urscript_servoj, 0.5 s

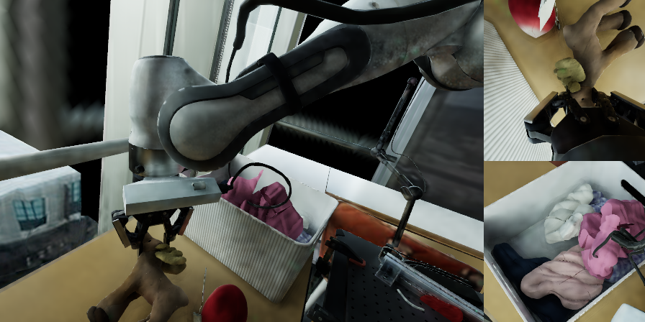R joints 11 54 12 -79 -12 126 56, 657 245 55, -10 -3 -100, 49 87 -7, 44. Camera 400 523 405, 39 -86 -33, -84 -48 25
servoj([0.1961, 0.9447, 0.2057, -1.3835, -0.2127, 2.1975, 0.9826])
rq_move(128)

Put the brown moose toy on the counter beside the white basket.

servoj([0.2160, 0.9883, 0.1901, -1.3384, -0.2284, 2.2081, 0.9989])
rq_move(70)
